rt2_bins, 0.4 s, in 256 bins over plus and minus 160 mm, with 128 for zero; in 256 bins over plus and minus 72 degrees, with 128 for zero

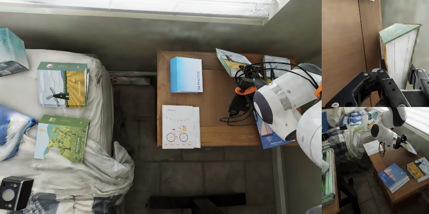R 680 -73 83, 75 9 -66, 66 -13 74, 32. Camera 427 323 876, 15 -9 -98, -5 -100 8

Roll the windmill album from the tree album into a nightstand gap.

0 117 127 114 128 128 128 67
